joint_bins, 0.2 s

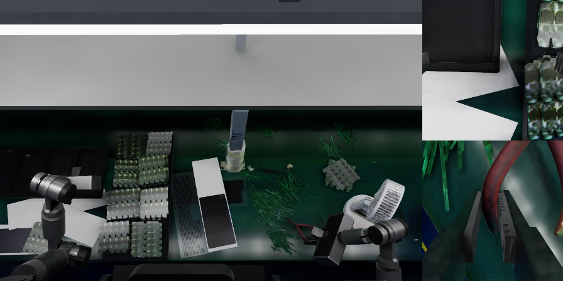R joints 91 -51 -74 -117 64 112 -44, 215 -384 42, 10 32 -94, 86 -50 -8, 12. L joints -109 -85 106 -134 -8 132 -23, 396 402 125, 31 -1 -95, 3 -100 2, 92. Camera 32 -43 1169, 46 0 -89, 0 -100 0

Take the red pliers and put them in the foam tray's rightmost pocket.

160 102 101 144 122 129 135 0 128 128 128 128 128 128 128 255
